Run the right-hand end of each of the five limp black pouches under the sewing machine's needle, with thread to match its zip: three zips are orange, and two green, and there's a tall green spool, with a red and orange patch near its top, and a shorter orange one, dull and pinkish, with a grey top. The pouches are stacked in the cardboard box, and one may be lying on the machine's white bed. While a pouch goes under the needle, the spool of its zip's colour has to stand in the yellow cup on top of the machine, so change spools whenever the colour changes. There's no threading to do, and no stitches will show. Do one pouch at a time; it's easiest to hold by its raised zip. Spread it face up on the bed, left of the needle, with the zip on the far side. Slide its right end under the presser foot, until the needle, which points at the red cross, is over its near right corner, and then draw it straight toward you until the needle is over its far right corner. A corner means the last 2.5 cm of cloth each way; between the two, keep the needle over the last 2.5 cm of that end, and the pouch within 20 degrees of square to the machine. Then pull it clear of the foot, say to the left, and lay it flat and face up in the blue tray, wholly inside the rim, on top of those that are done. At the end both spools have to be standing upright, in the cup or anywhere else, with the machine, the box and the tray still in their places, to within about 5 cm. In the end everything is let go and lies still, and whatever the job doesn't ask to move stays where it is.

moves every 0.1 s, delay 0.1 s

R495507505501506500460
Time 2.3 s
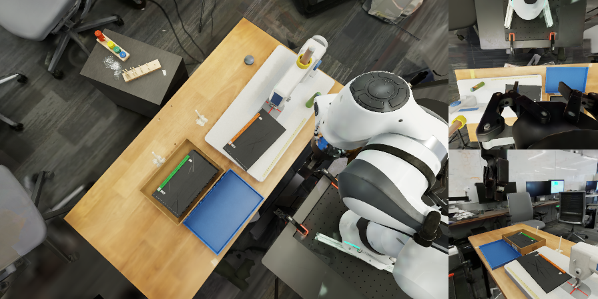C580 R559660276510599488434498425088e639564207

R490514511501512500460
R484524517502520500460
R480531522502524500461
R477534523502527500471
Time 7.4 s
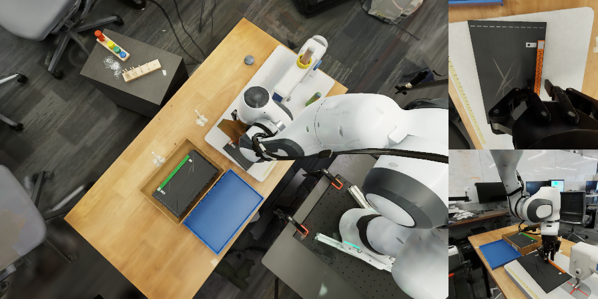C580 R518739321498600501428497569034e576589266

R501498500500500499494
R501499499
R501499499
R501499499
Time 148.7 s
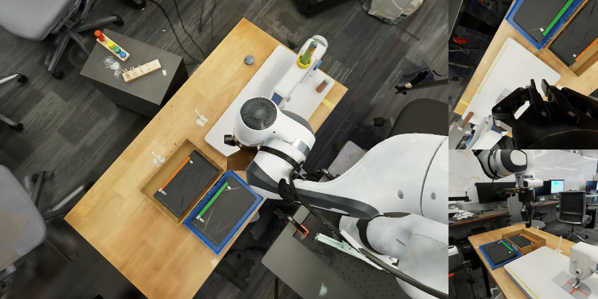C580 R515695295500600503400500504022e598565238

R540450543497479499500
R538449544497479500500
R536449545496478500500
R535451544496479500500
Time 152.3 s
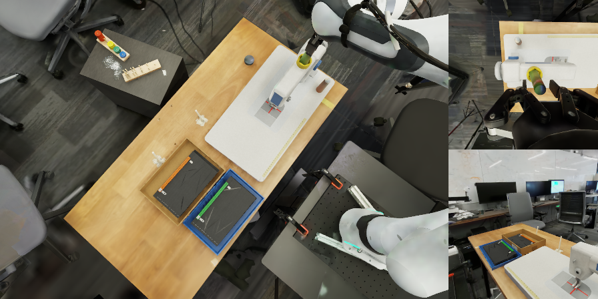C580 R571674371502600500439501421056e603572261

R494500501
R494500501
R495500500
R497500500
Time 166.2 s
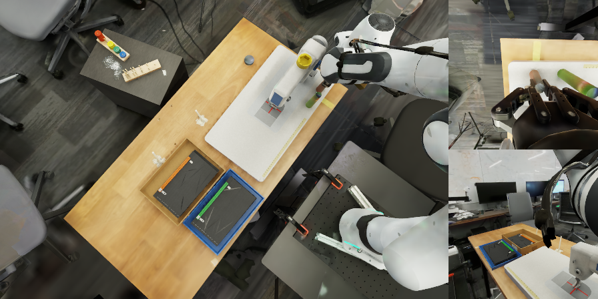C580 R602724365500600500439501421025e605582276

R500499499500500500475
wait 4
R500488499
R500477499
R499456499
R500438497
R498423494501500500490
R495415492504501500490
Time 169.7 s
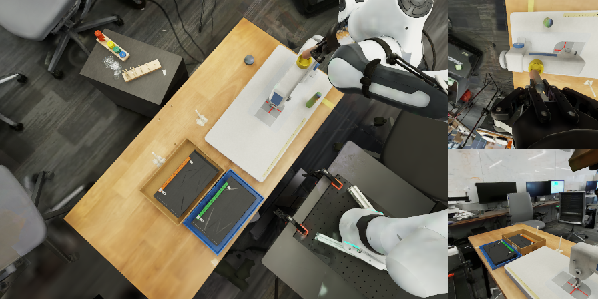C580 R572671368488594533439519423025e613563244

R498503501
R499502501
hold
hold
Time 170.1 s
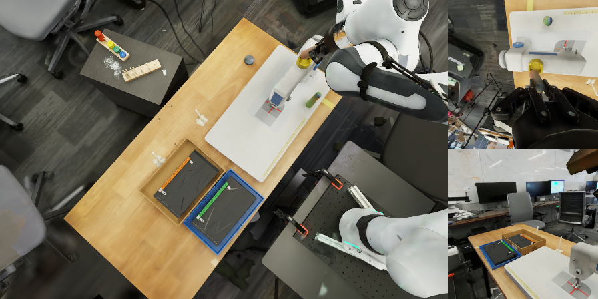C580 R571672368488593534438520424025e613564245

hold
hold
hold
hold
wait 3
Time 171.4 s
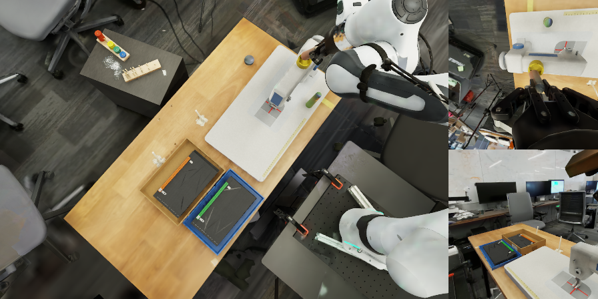C580 R572673367489593535437520425025e613564245

R502510494
R502510494
R502510495
R501510497499499499490
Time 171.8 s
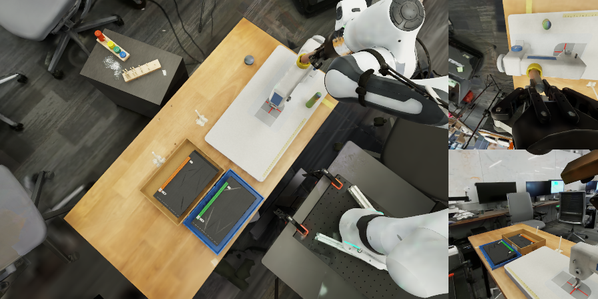C580 R572676366489593535437520425025e613564245

R500510498498499499490
R499509502492499497490
R498509505487499496490
R497508508482499494490
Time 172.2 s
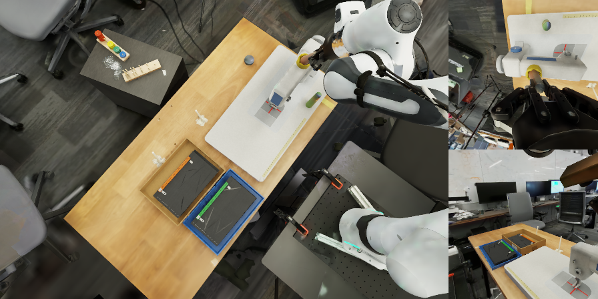C580 R572677366489594533438520424025e612564246

R497507509480499494490
R496507509480500494490
R497506507485499496490
R497505507485499497490
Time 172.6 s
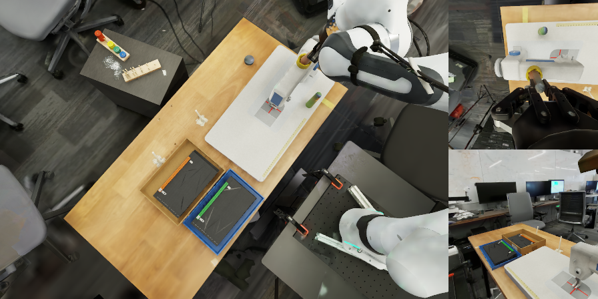C580 R572678368496598519438512422025e608567252

R496503507485499497490
R496501508484499497490
R497501507486499498490
R497501506490498499490
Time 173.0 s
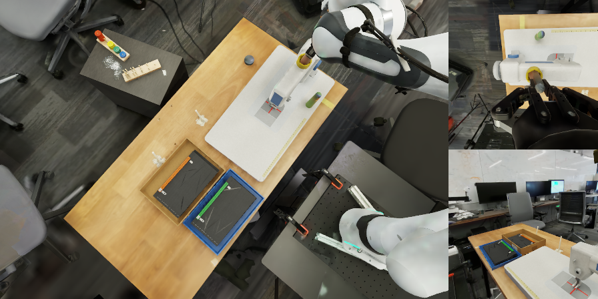C580 R571678369500600508438506422025e605570257

R498502504493498501490
R498501501494498502490
R499501500495498502490
R499500500496498502490
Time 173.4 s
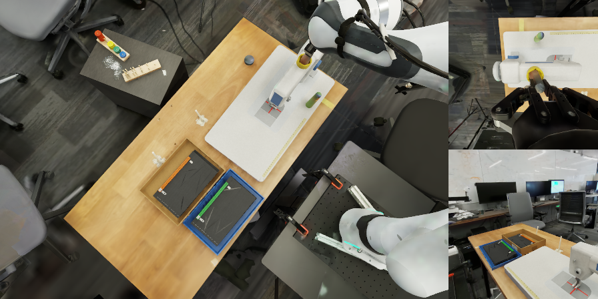C580 R571678371502600503438504422025e603572260

R498500500497498502521
R498500499498499501521
R498501499499499501521
R497501498499500501513
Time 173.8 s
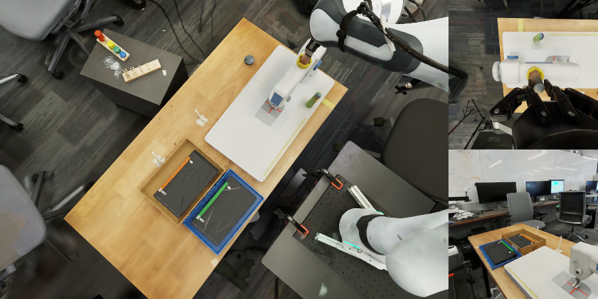C580 R571678371501600501439501421037e603572262

R497501498
R498500498
hold
hold
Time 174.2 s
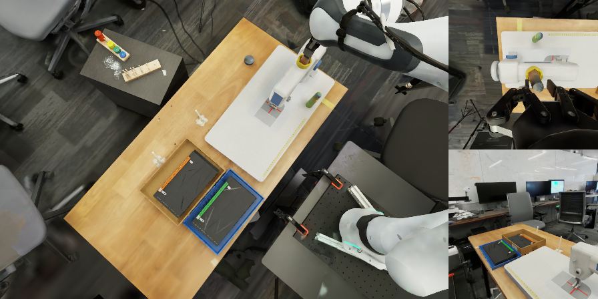C580 R570678371500600500439500421045e603573262

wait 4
R500489500500503500500
R500478500500506500500
R495466496500511500490
R491458491501514500490
R481471482501515500493
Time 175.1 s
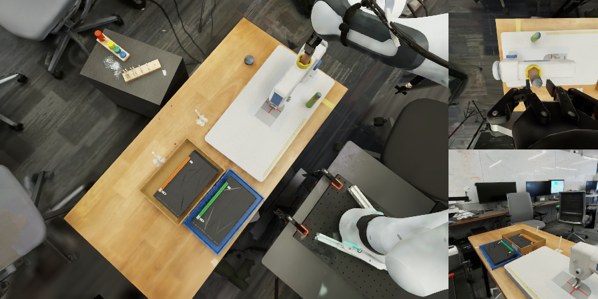C580 R570673371500600500435499424039e603572261

R473487474501515499500
R467504468500515499500
R467514465500515498500
R469518465501515498500
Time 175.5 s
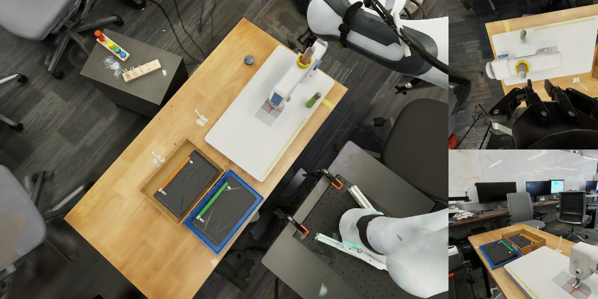C580 R561669366498600499425498433035e603570258

R470517467502515498500
R471515469503515499500
R471514469504515499500
R471514470504515499500
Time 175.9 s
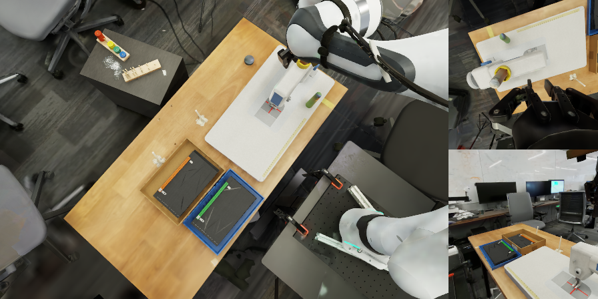C580 R551673357499600497418497443035e601570256

R471514470504515499500
R471514470504515499500
R472514470504515499500
R472515470504515499500
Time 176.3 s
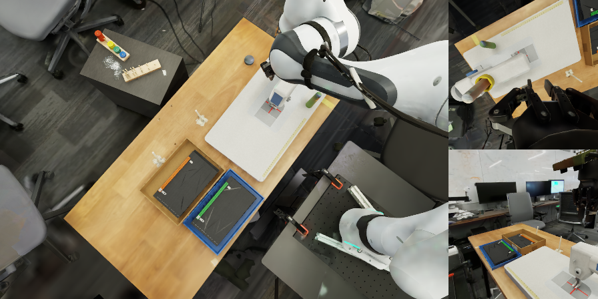C580 R540678349498600496411497455035e598570254

R472515471504515499500
R471515471504515499500
R471515472504515499500
R470517473504515499500
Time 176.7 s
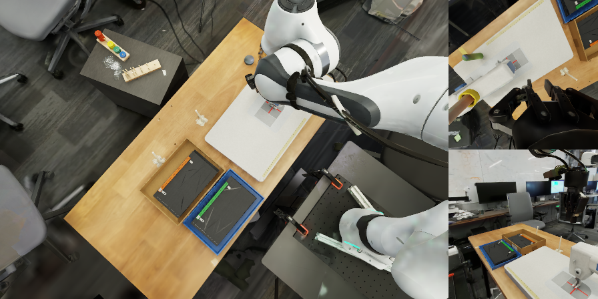C580 R529682339498600496405497470035e596570252

R470518474504515499500
R469520475504515499500
R469520476504515499500
R468520476504515499500
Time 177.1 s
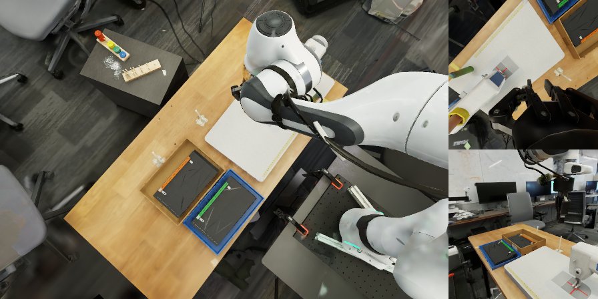C580 R520686331498600497402497482035e593570250

R468520477504514499500
R468520477504514499500
R467520477504515499500
R466519478504515499500
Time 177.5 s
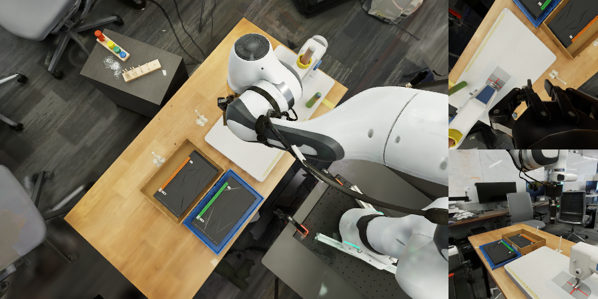C580 R509691322498600497400498495035e589572250

R465519479504515499500
R464519479504514499500
R463519480504514499500
R462519480504514499500
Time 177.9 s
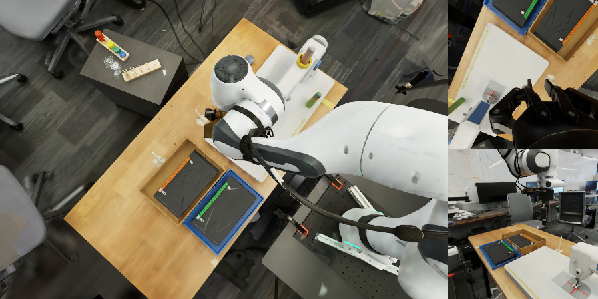C580 R498696312498600497401498511035e583574248

R462519480504515499500
R462519480504515500500
R461520480504515500500
R461520480504515500500
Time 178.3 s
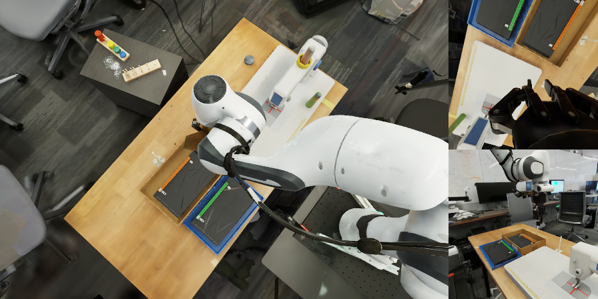C580 R488701304499600497403499525035e577578247

R461520480504515500500
R460520479504514500500
R460520479504514500500
R460520479504515500500
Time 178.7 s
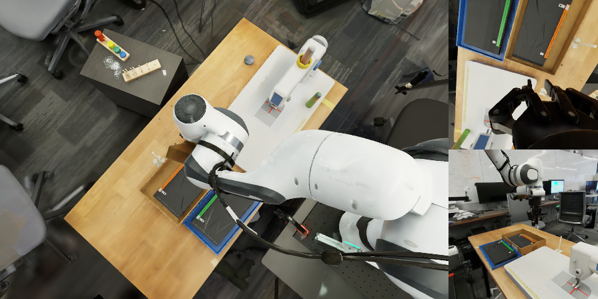C580 R478705296499600498407500537035e570582246

R460520479503515501500
R460520480503515501500
R460520479503515500500
R460520479503515500500
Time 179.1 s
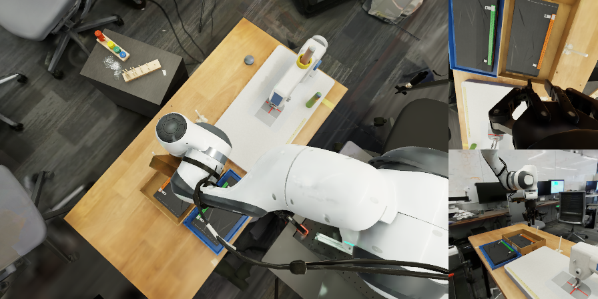C580 R467710288498600499413499550035e563588244

R460521477503515500500
R462524478502514500500
R465527479502512499500
R470533483502509499500
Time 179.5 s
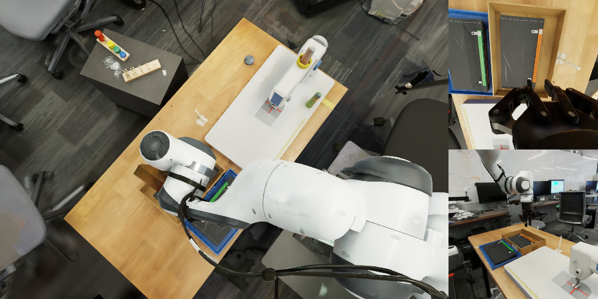C580 R456715279497600499420498560035e557595241

R473538487503506498500
R479544491503504498500
R484545495503502499500
R489536499503502499500
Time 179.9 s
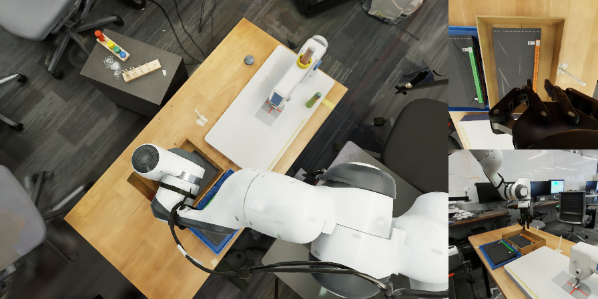C580 R449725274498600499423499564035e551604240

R491531502503502500500
R492525503503502501500
R492523503503501501500
R494521503503501502500
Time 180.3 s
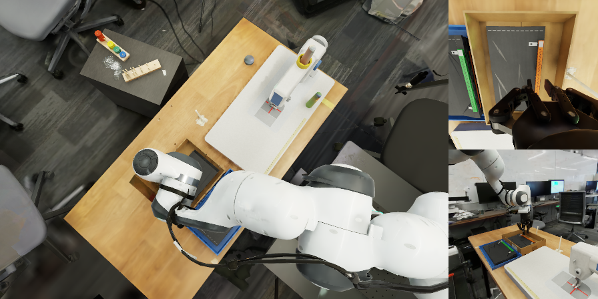C580 R448734273500600499424501564035e547611240

R494518503503501502500
R495516503503501502500
R495514503503501501500
R495514503503501501500
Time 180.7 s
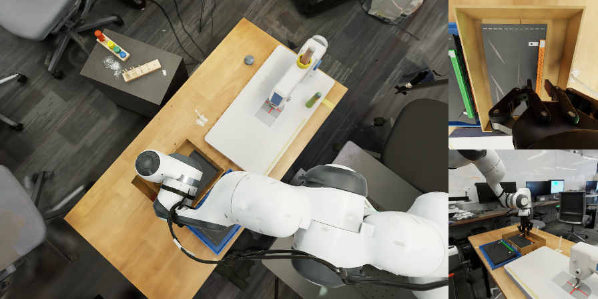C580 R448739273500600499424500565035e546614240

R495514503503501501500
R496513503503501502500
R496510503503501502500
R496507503503501502500
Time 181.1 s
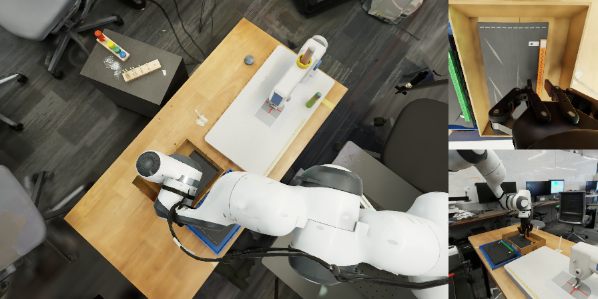C580 R448742273500600499424500565035e546616241

R496505502503501501500
R496504502503501501500
R497504502503501501500
R498504502503501501500
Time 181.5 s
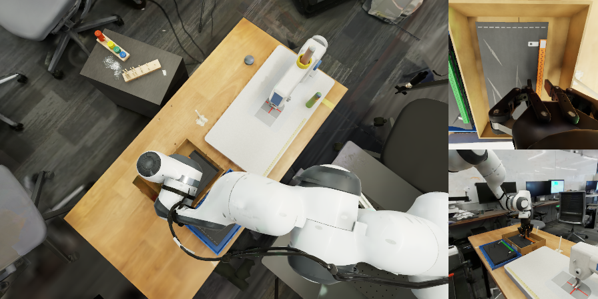C580 R447742274499600500424500565035e545617241

R499503501
hold
hold
hold
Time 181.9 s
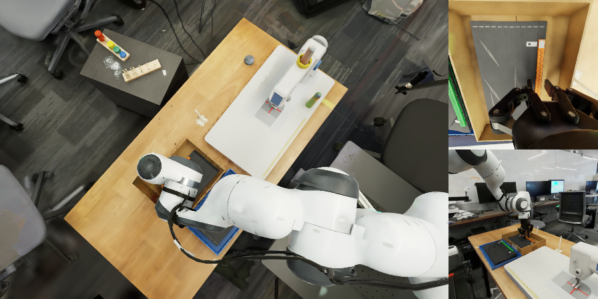C580 R447744274498600502424498565035e545618239

hold
hold
hold
hold
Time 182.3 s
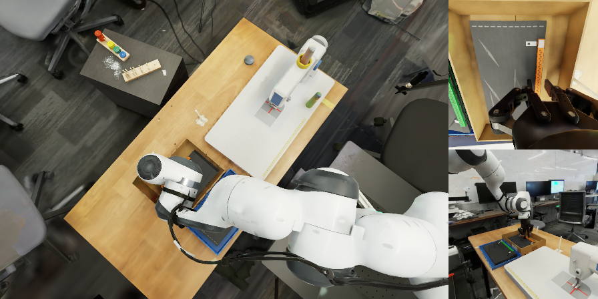C580 R447744274498600502424497565035e545618239

hold
R501499499499500500492
R501498499499500500492
R501498499499500500481
R501498500499500500486
R501498500500500500489
